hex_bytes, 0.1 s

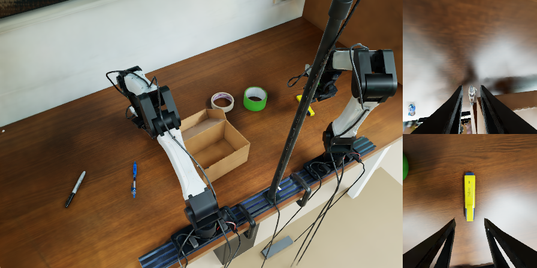R 426 976 977, -8 97 22, 95 1 32, 49. L -165 1029 852, 32 92 -22, 76 -11 64, 29. Camera 1045, 0 77 64, 100 0 0

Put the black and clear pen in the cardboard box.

8008008008008008007B87FB7FB803800800800B32
